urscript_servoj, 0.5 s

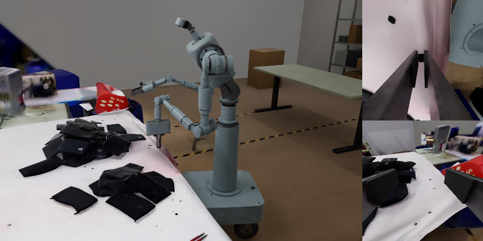R joints 117 -72 -79 -115 25 39 -4, 641 -424 259, 94 1 -34, 0 -100 -1, 88. L joints -123 -98 145 -104 6 110 22, 442 124 41, 0 0 -100, -97 -25 0, 10. Base. Head 0 66. Camera 409 2030 912, -6 -94 -34, -100 6 0
servoj([2.0379, -1.2524, -1.3701, -2.0012, 0.4329, 0.6872, -0.0680]) # right
rq_move(1) # right
servoj([-2.1423, -1.7057, 2.5323, -1.8209, 0.1086, 1.9154, 0.3911]) # left
rq_move(227) # left
set_base([0.000, 0.000, 0.0000])
set_head([0.0005, 1.1509])

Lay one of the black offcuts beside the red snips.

servoj([-2.1153, -1.6444, 2.2825, -1.8988, 0.2386, 2.0776, 0.1735]) # left
rq_move(255) # left
set_base([0.000, 0.000, -0.0003])
set_head([0.0001, 1.1498])
